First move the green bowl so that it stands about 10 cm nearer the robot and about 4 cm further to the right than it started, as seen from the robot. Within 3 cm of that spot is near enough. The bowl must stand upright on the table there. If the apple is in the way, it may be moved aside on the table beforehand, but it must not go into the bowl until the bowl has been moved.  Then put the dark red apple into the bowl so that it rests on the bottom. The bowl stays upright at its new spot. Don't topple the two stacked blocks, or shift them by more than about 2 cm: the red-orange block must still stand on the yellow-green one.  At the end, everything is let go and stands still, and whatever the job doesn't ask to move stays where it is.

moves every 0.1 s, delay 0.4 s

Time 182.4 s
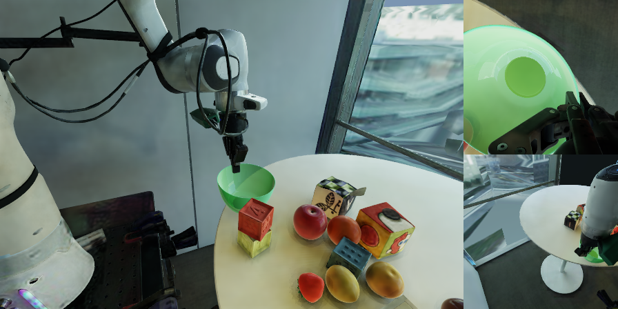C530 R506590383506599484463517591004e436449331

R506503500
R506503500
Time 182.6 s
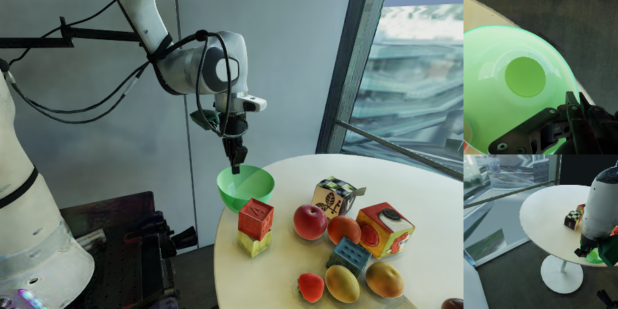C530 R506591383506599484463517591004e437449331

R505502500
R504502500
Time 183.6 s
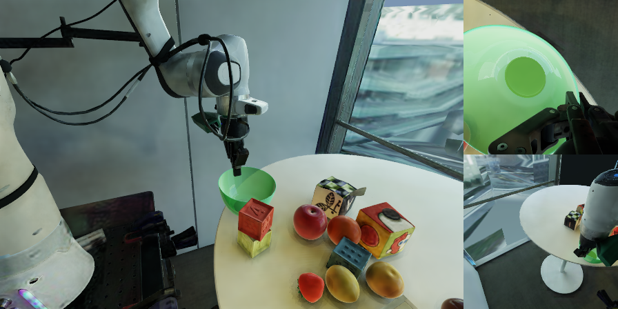C530 R507592383506599485464517592004e438449332

R499500499499500500540
R499501500499500500540
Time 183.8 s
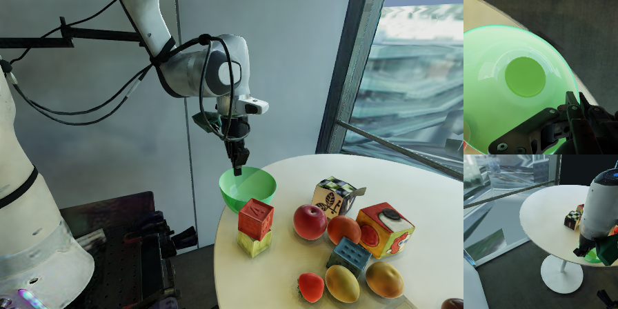C530 R508592383506599485464516592004e438449332

R499500500499500500540
R498499500500500501540
R498488502500500501540
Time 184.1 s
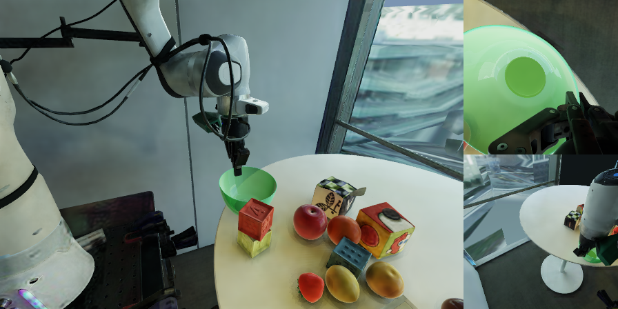C530 R508592383507599485464517592005e438449332

R497478503500500501540
R498458503500500501540
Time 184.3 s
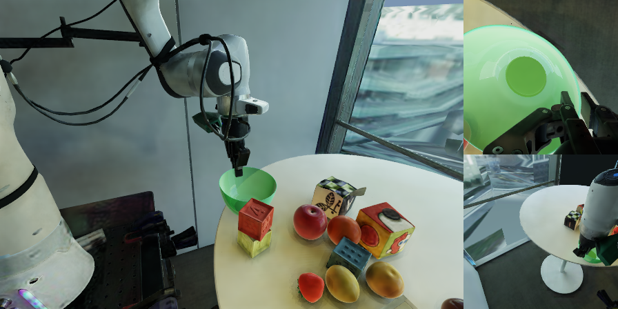C530 R508592383507599485464517592019e438449332

R498441503500500501538
R507448492502499502530
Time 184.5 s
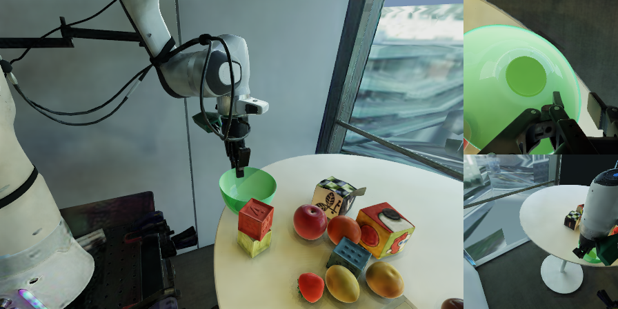C530 R508592383507599485464517592036e438449332

R515461482504499503521
R520478473505499503513
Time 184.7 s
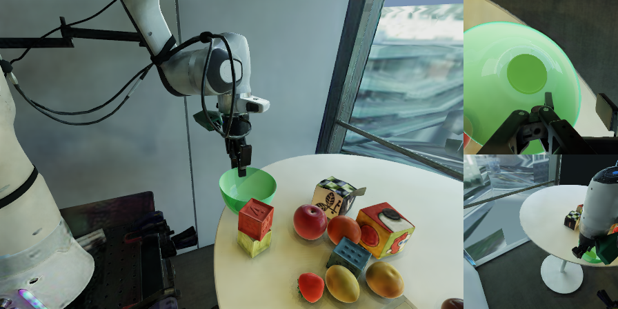C530 R509590383507598484464518592053e438449331

R526492466505499504500
R528499465505499504500
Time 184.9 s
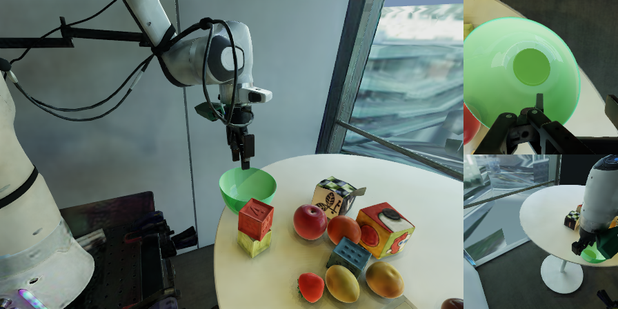C530 R510583383508598483465518592070e435448329

R530502469506499504500
R532503472506499503500
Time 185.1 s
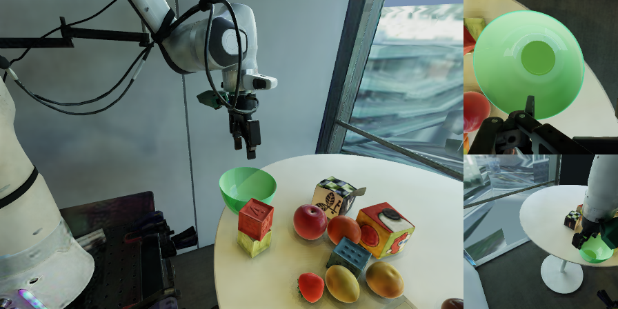C530 R513577382508599485464517592085e432447326

R534505474506498503500
R535506475506498502500
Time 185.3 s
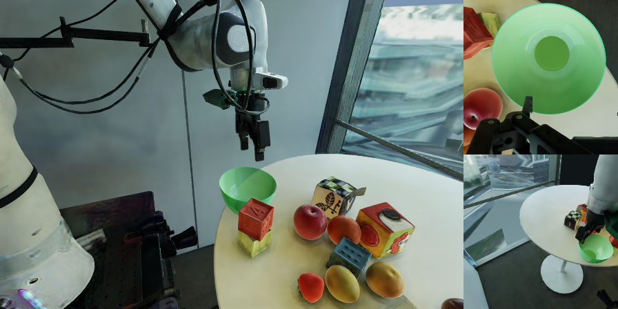C530 R518576376507599486465516592087e432447325

R537507475507498502500
R538507474507499502500
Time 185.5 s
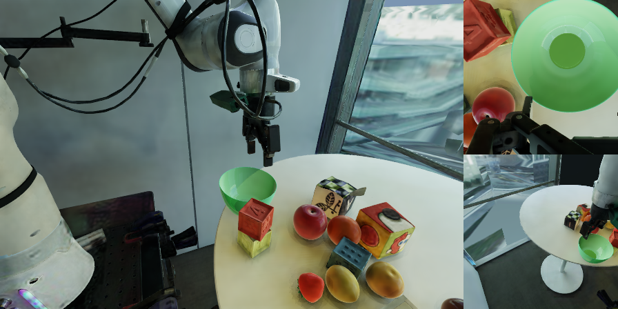C530 R522575370505599487465514593087e433447324

R538507474507499502500
R537506476506499502500
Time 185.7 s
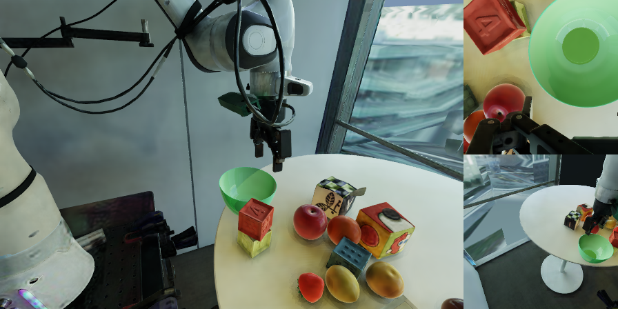C530 R527576365504599489464512593087e435447323

R533506480506498501500
R529505485505498501500
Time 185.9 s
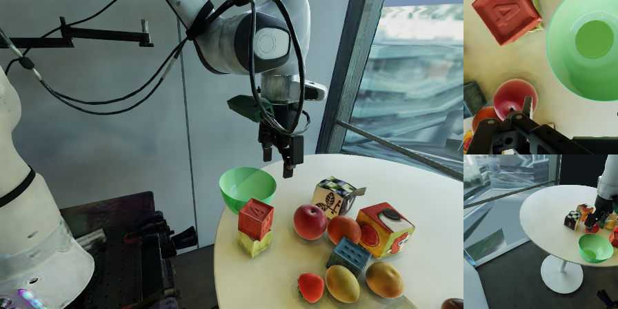C530 R532576360503600491464510593087e438448324

R523505489505498501500
R519504492505499501500
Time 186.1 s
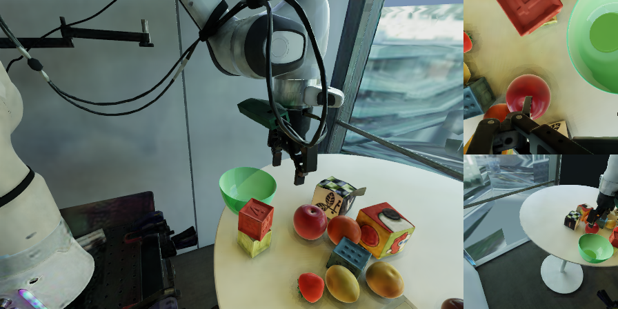C530 R537577355502600493464507593087e441449324

R513503496504499501500
R511502497504499501500
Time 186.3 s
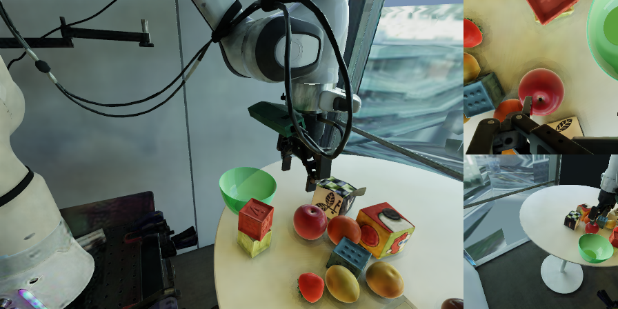C530 R542577351501600494464506593087e444449324

R509501498504499501500
R509501498504499501500
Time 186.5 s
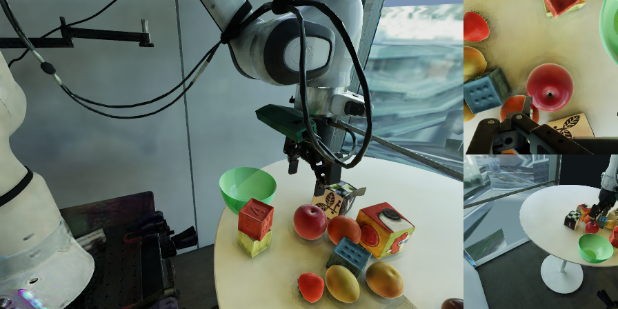C530 R545578349501600495464505593087e446450324

R508501496504499501500
R508501496503499501500
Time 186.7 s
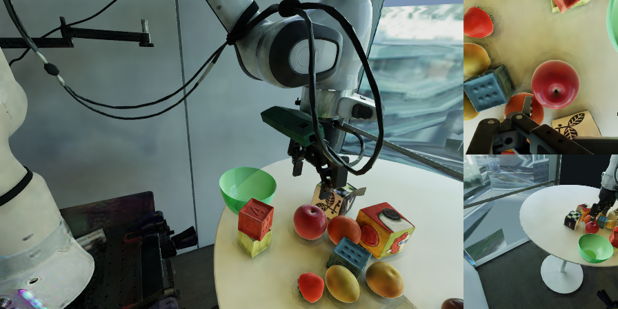C530 R547578347501600496464504593087e447451324

R508501496503499501500
R506501498503499501500
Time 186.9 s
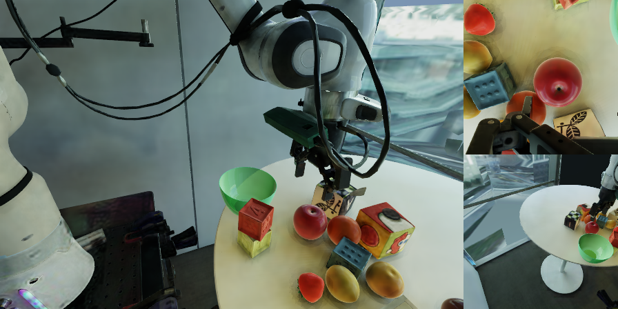C530 R548578347501600497464504593087e448451324

R504501500503499501500
R502501502503499501500
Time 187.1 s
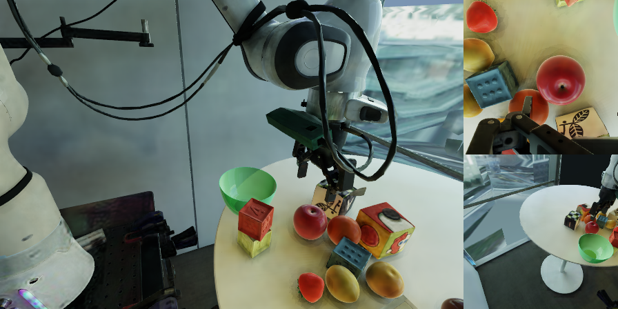C530 R549578346501600497464503593087e449452324

R500501503503499501500
R500500503503499501500
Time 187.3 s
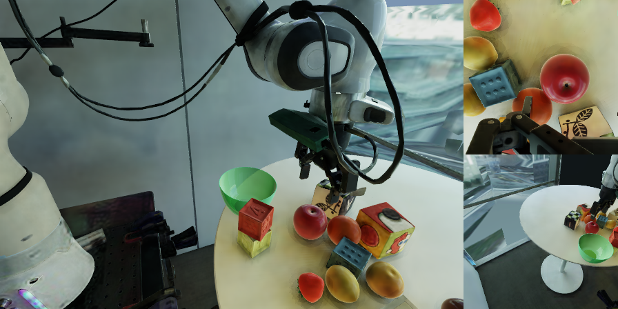C530 R550579345501600497464503593087e449452324

R500500503503499501500
R500500502503499501500
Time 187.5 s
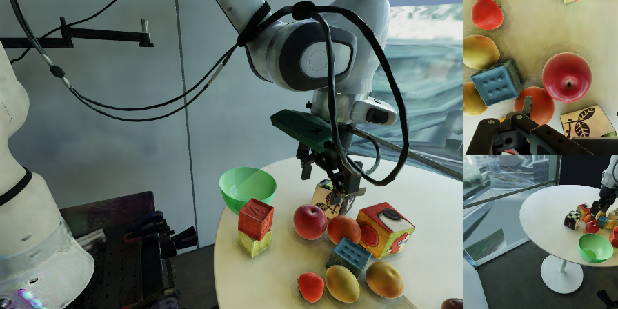C530 R551579345501600497464503593087e450452324

hold
hold
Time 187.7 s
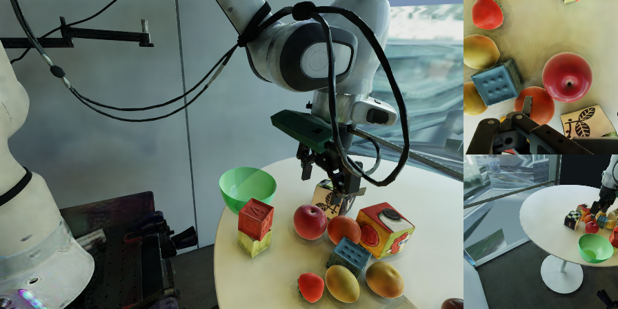C530 R551579345501600497464503593087e450452324

hold
R499500502
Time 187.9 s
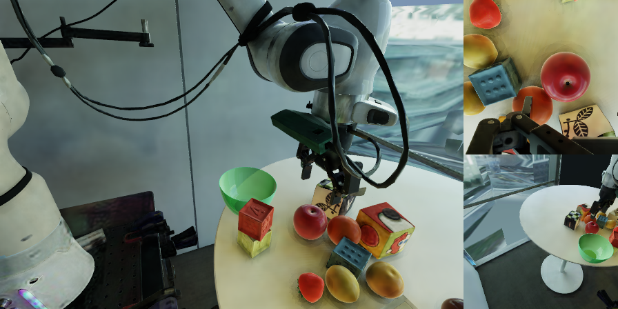C530 R551579345501600499464502593087e450452324

R499500502
hold
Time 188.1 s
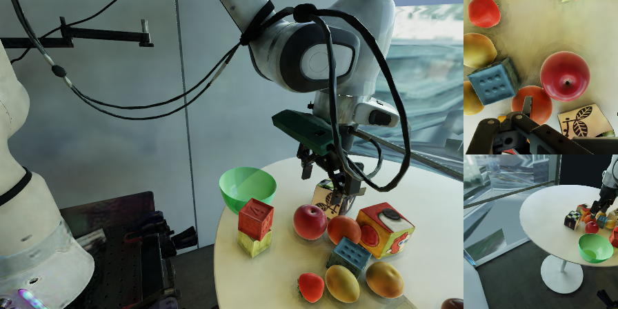C530 R551579345501600500463500593087e450452324

hold
hold
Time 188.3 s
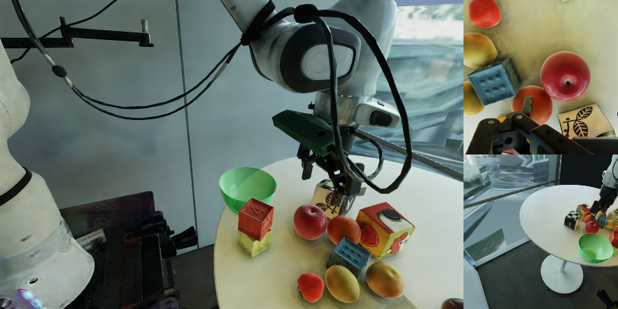C530 R551579345500600500463500593087e450452324

hold
R500511499
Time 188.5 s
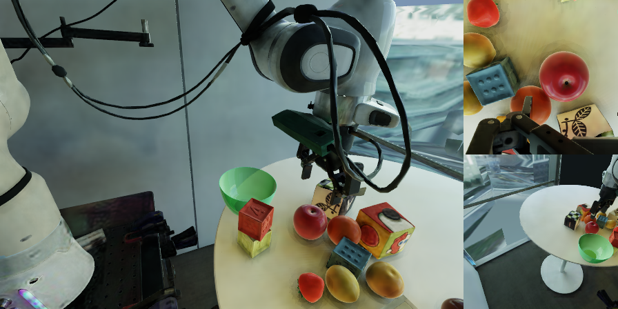C530 R551579345500600500463500593087e450452324

R500523500
R500535500
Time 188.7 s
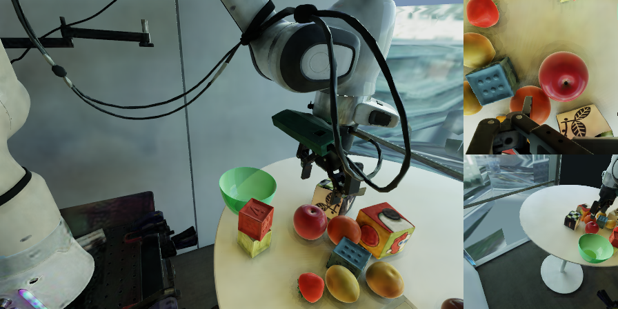C530 R551579345500600500463500593087e450452324

R502540500
R503534499
R503530499
R503524499
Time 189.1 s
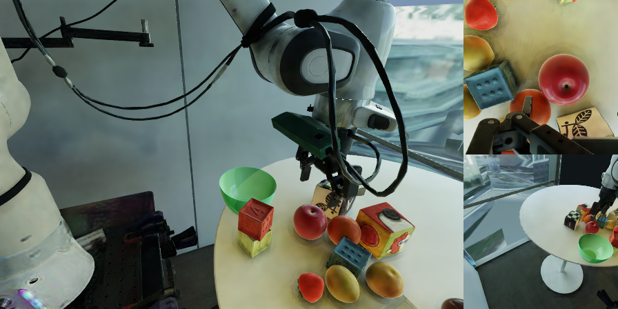C530 R550581345499600500463499593087e452453325

R503520500
R503516500500499497500
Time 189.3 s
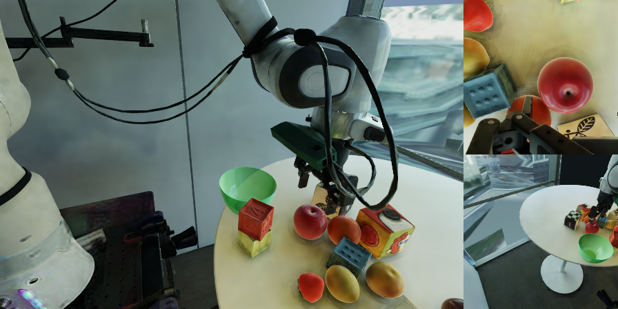C530 R550587345498600500464499593087e455455326

R503514500500499497500
R503512500500499497500
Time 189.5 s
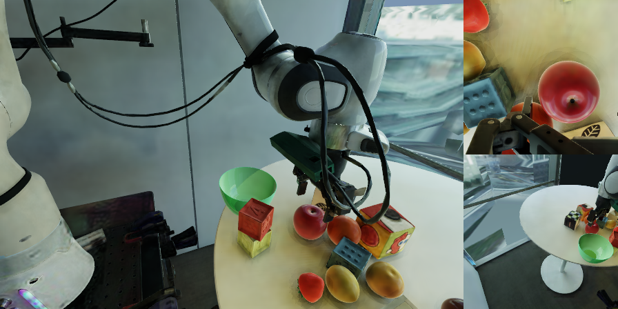C530 R550592345497600500464499593087e457456327

R503511500501499497500
R503511500501499497500
